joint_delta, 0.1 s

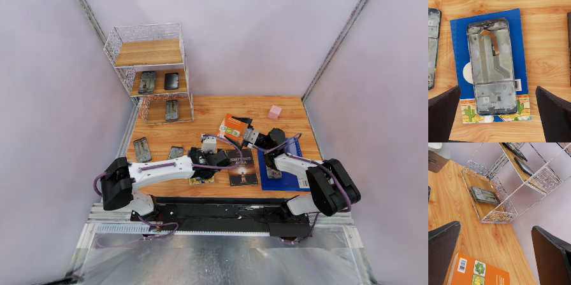R joints 24 85 33 63 -47 -30, 325 -47 253, 32 93 14, 70 -34 63, 84. L joints -64 89 62 -46 -44 -55, 219 69 122, 71 9 -70, 1 -99 -12, 84. Camera -114 11 864, 51 2 -86, 2 -100 -1

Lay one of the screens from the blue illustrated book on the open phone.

R500500500500500500501 L476529507481491466501
